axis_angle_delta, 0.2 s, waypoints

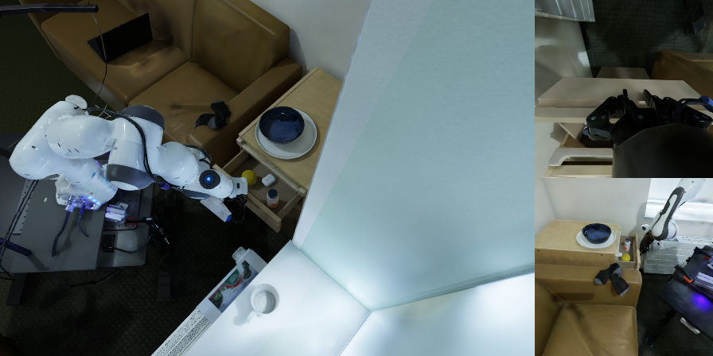R 513 22 84, 23 22 -95, -71 71 -1, 38. Camera 599 -587 1434, 2 46 -89, 100 -5 0

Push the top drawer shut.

position: 4.0 3.4 -0.7; rotation: 0.89 -0.36 -0.27 1.2; gripper: 3.8
